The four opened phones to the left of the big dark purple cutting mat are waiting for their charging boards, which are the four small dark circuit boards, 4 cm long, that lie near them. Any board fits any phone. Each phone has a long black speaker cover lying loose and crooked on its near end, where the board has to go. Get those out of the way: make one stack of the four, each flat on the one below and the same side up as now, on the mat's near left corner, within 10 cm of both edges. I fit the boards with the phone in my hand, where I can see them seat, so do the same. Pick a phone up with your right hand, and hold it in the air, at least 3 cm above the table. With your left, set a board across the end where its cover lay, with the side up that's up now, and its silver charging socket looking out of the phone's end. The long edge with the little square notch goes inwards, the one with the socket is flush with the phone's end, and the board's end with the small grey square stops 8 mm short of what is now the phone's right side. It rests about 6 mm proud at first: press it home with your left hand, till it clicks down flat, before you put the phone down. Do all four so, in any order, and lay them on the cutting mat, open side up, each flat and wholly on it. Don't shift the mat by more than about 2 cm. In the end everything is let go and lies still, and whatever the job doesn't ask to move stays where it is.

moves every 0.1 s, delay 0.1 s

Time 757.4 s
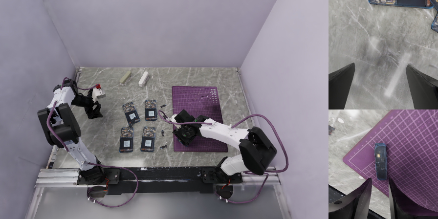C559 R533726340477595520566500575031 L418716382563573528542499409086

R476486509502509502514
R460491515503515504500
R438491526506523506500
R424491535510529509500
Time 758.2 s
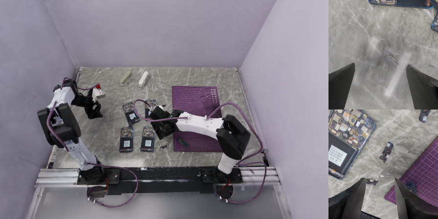C559 R501722350480591537586498551048 L418716382563573528542499409086

R422489544517539507500
R427491541517539504500
R439496537515536501500
R452501532513533498500
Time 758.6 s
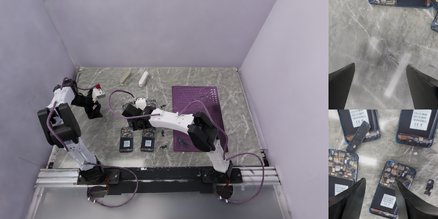C559 R471721362486582556598502520048 L418716382563573528542499409086

R477510523509525495500
R496516517506518493500
R513520509503511491500
R513516507503507492500
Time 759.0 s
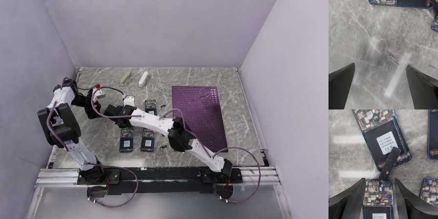C559 R457725369498577564600503499048 L418716382563573528542499409086

R509509507503504495500
R506505507503503497500
R505501507503502497500
R504500507503502497500
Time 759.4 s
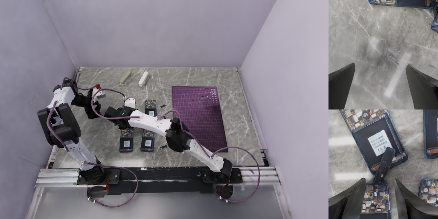C559 R459728369503577564600500496048 L418716382563573528542499409086

R505500507503502497500
R505500506503502497500
R506500506502501497500
R506500506502501497500
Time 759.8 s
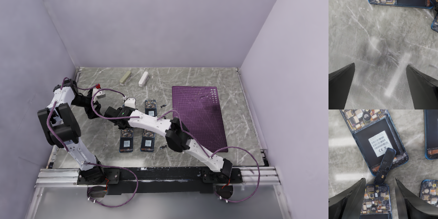C559 R459728369503576564600500495048 L418716382563573528542499409086

R505500505502501497500
R504500503
R502500502
hold
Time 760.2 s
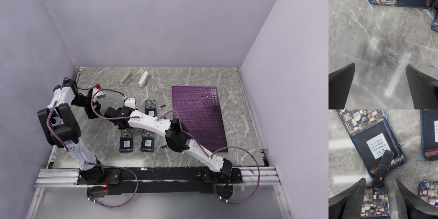C559 R459728370505575566600498495048 L418716382563573528542499409086

hold
hold
hold
hold
R500502501500500501489
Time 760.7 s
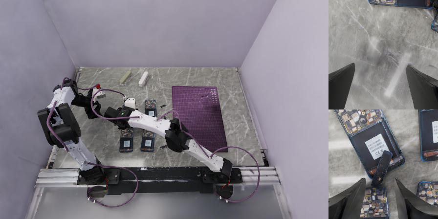C559 R460728370506575566600497494048 L418716382563573528542499409086

R500504502500501501489
R500507503500502501492
R500510503
R500512503
